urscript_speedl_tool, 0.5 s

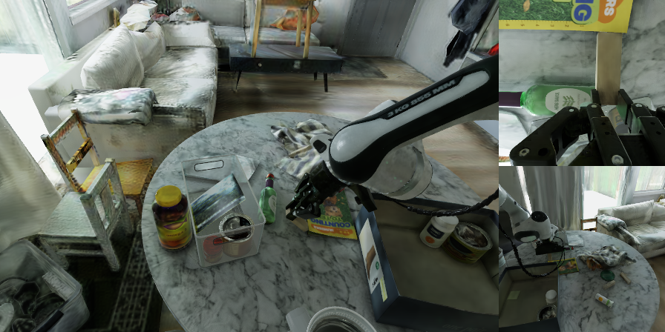R 140 520 464, -46 89 4, -8 0 -100, 25. Camera 587, 4 63 77, 100 -6 0

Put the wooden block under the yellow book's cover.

speedl(in_tool([0.016, -0.004, -0.005, 0.00, 0.40, 0.00]), a=5)
rq_move(254)
